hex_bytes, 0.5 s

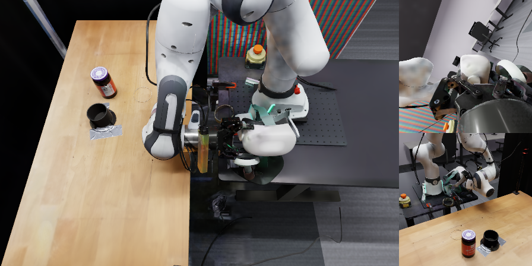R 165 744 354, 100 2 0, -2 87 -50, 88. Camera 904, -1 89 45, 100 1 0

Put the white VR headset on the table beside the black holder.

80080B7F57F580180474E
